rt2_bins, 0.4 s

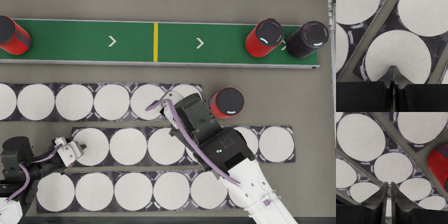R 318 -105 128, 21 19 -96, 73 -68 3, 7. L 283 207 21, 43 -71 -56, -86 -52 0, 0. Camera 303 -12 878, 10 -3 -99, 1 -100 3

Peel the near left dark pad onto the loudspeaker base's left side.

0 114 154 117 130 129 71 238 128 128 128 128 128 128 255
